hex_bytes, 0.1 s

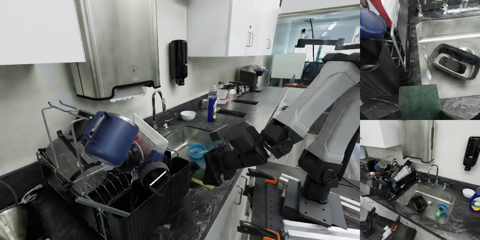R 97 380 471, -68 54 51, 63 6 77, 62. Camera 620, 0 35 94, 100 1 0

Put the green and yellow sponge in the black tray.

83590C8618AB7BD7592AC
